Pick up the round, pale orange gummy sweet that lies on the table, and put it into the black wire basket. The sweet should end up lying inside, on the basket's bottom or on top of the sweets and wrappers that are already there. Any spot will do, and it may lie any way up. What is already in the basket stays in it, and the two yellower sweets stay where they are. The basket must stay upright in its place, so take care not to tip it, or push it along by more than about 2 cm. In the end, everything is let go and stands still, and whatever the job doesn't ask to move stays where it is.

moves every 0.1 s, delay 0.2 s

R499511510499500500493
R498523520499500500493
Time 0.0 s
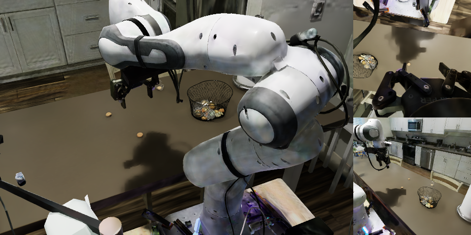C537 R469652468502600509416507447088e549580374

R496533529498500500494
R498529527
R498530530498499500493
R498530532499499500493
R498533535499499500493
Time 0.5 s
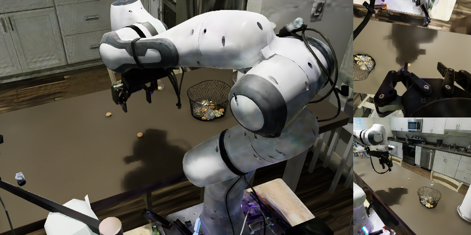C537 R467661474502600506415505448081e544577380

R499526529
R499528529499498500491
R498530531499498500491
R497533535499498500494
R498527529
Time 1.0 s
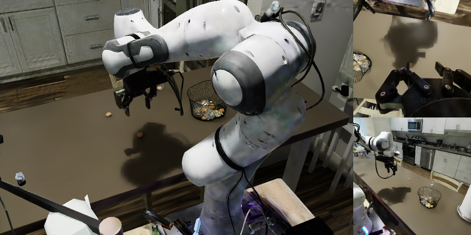C537 R467671483501600504415503448068e538573389

R498528530499499500490
R496529532498499500489
R495532536498498500491
R496525531
R495528531498498500495
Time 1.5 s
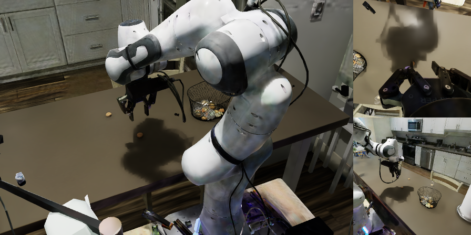C537 R466683491501600502415502448055e532570401

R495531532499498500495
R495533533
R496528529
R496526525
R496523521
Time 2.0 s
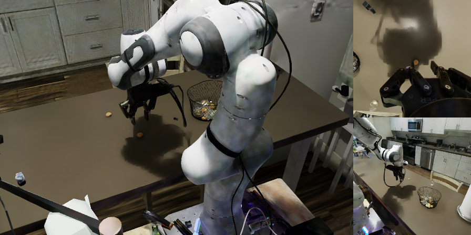C537 R465694500500600500415500448050e526570415

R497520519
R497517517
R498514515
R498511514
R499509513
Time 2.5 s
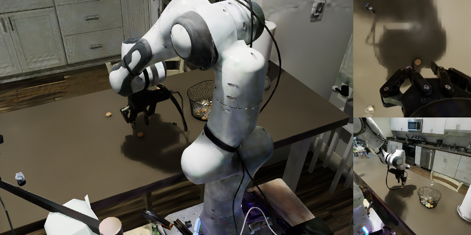C537 R464704504501600499415500447050e521572425

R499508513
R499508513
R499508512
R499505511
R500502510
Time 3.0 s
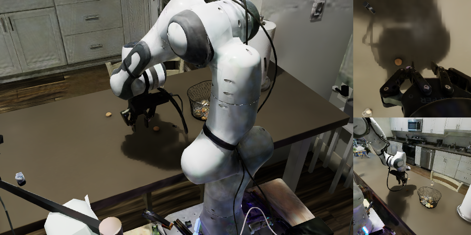C537 R464708506500600499415500447050e520573428

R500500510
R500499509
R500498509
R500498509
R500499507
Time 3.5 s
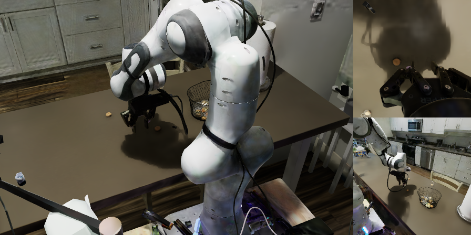C537 R464709506501600499415500447050e519573430

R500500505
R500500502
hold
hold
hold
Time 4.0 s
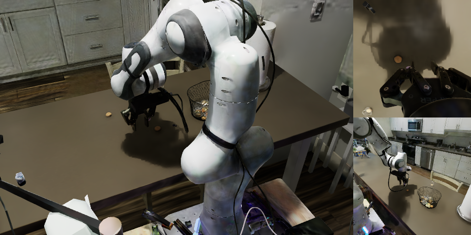C537 R464709508501600500416501446050e519573430

hold
R513501507
R525501515
R527501515
R531503517
R530504516
R528505514
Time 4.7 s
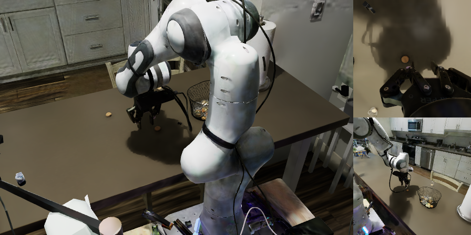C537 R470709512501600500415501447050e520573431

R522510510
R515514506
R509516503
R506516501
R505514500
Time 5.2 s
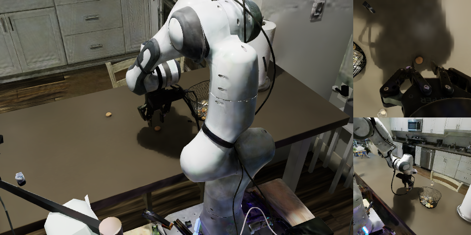C537 R479711518501600501415501447050e521574434

R505511499
R504509499
R503509498
R502510498
R502509497
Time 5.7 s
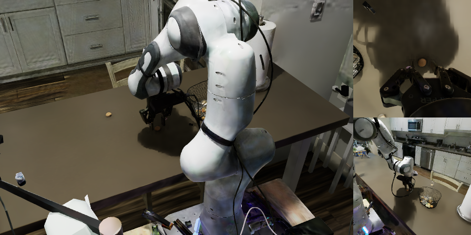C537 R480716519501600500415501447050e520575438

R502506497
R503503497
R503501498
R503500498
R502500498
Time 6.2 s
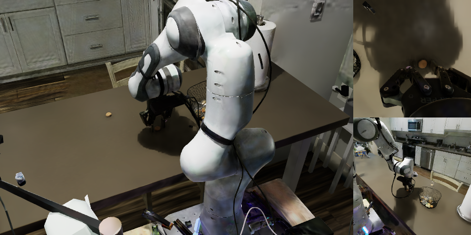C537 R480718519501600500415501447050e519576439

R502500497
R502501497
R502500497
R501500498
R501500498
R501500498
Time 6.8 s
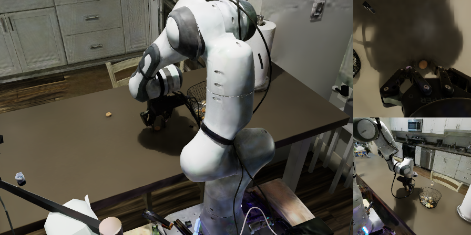C537 R480718518501600500416501446050e520576439

R501500498
R501500498
R501500498
R501500498
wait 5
R500499500499501500460
R500500500499501500460
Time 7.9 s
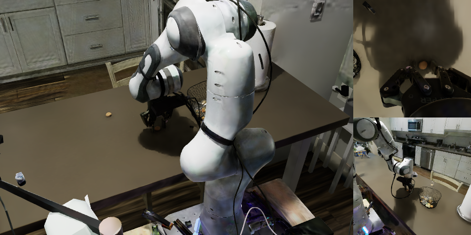C537 R481718518501600501416501446050e520576439

R500500499499501500460
R498501498499500500463
R497502497499500500473
R497502497498500500478
R496502497498500500479
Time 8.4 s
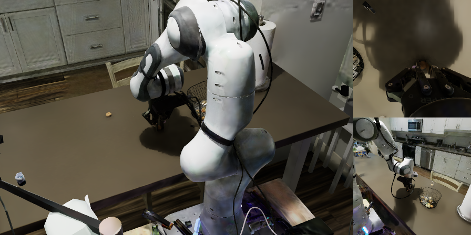C537 R482717519501600501415501447022e520575438

R496502497498500500479
R496502497
R496502497
R497502497
R497502498
R501485500
R506468503
R514453510
R521441518
R531435525
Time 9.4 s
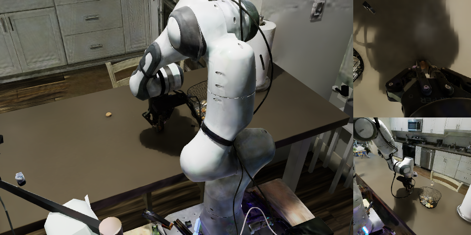C537 R482715517502600498416500446020e521575437

R537434527
R541436529
R542439530
R543441530
R543443531
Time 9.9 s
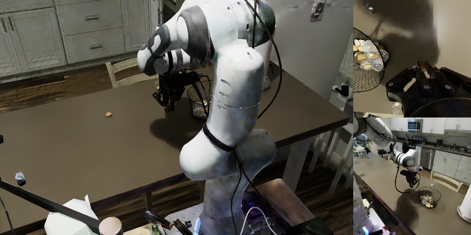C537 R494696524502600498416500446020e526572427

R530458524
R517472517
R506485511
R501490508
R501493507
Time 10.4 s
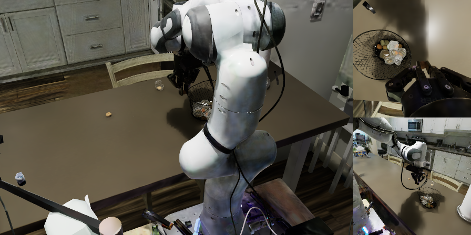C537 R506682530501600498416500446020e529571423

R501495505
R502497503
R502499502
hold
hold
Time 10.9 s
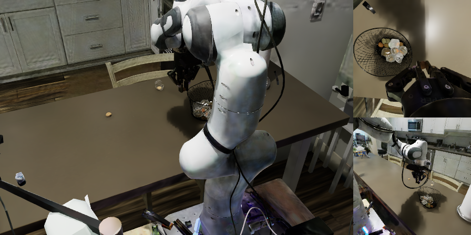C537 R506680532501600499415500447020e529571423

hold
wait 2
R513501506
R527501513
R539502520
R534502519
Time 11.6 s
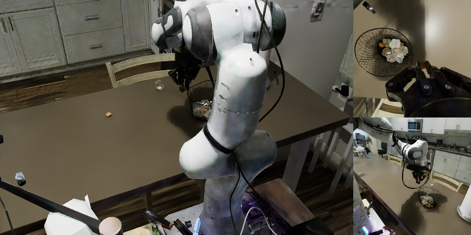C537 R508679533500600500415500447020e530571423

R533508520
R532512520
R535516522
R528514520
R524523520
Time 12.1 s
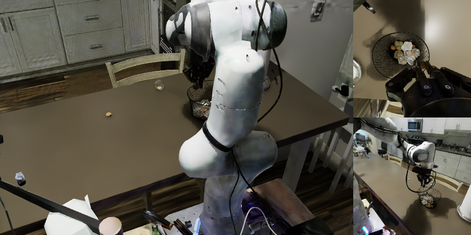C537 R522681538500600499415500447020e531571427

R520531520
R520539520
R516534517
R511534514
R505532512
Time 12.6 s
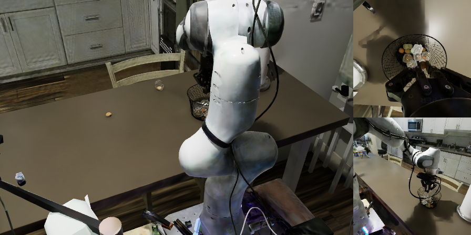C537 R532689542500600498415499447020e531573435

R502530510503499500490
R501528509503499500490
R501524507503500500490
R501520505
R501517504
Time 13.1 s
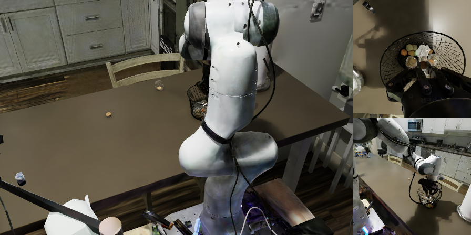C537 R534700545500600497415499447020e531576442

R501514503503500500490
R501513502503500500490
R500513502
R500513501
R499512501
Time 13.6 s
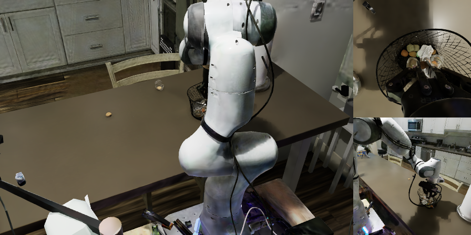C537 R535705546500600497415499447020e531578446

R499509501
R499506501
R499504501
R499503501503499500490
R499503500
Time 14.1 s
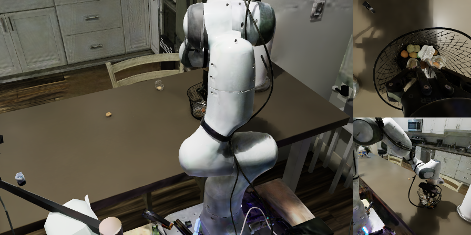C537 R535707546500600498415499447020e531578447

R499502499
hold
hold
R499499499
R499498499
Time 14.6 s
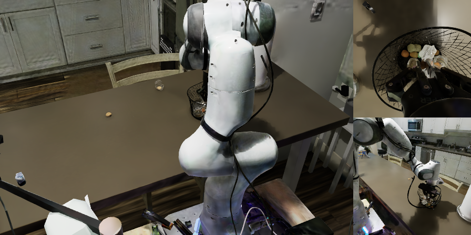C537 R535709546500600500416500446020e531578447

R499498499
R499498499
R499498499
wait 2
R500499499500500500530
R500498499500500500530
R500496499500500500530
R500494499500500500521
R500475499499500500513
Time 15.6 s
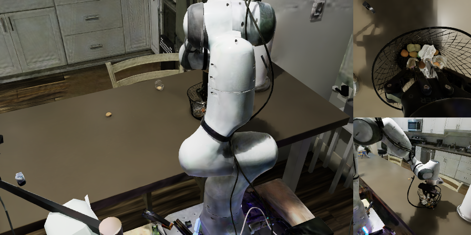C537 R535708546500600500416500446033e531578446

R500456499
R501439498
R501428500
R503426500
R504427500
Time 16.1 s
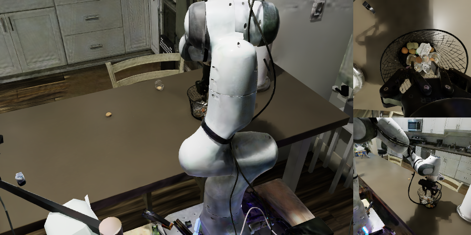C537 R534697546499600501416500446051e531575441

R506451500498501497500
R507473501498501497500
R508492501498501496500
R508501502497501496500
R508503502497501496500
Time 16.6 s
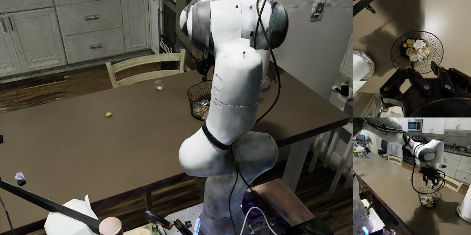C537 R533675546497600502416499446051e532572430

R508503502497501496500
R506502504498502497500
R504501505499502498500
R503500505
R502499503
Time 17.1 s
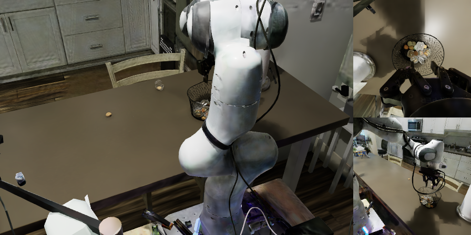C537 R534676545500600501416500446051e532572431

hold
hold
hold
hold
hold
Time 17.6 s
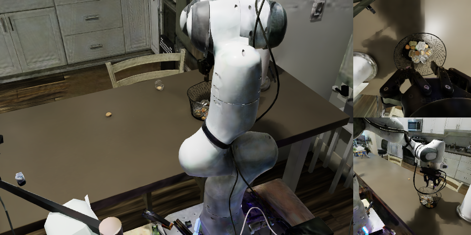C537 R535676546501600500415501447051e532573432

hold
hold
hold
hold
hold
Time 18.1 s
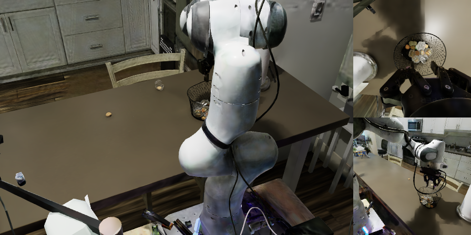C537 R535676546501600500415501447051e532573432

hold
hold
hold
hold
hold
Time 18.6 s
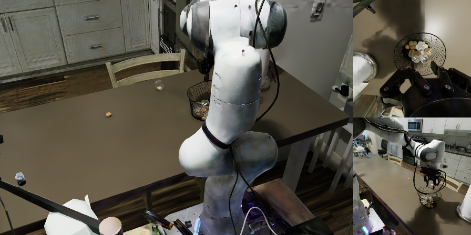C537 R535676546501600500415501447051e532573432

done
